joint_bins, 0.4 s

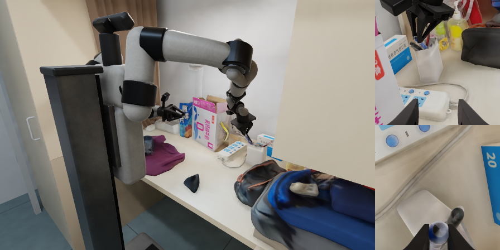R joints -75 51 -86 -91 39 37 -15, 510 -244 156, 44 3 -90, 82 -42 39, 12. L joints -33 70 -68 -113 39 -38 -26, 369 51 222, 27 -96 -3, -95 -27 -14, 26. Camera -359 -616 526, 71 61 -34, 65 -76 0

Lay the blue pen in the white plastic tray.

105 129 132 114 138 147 117 0 128 128 128 128 129 128 128 77
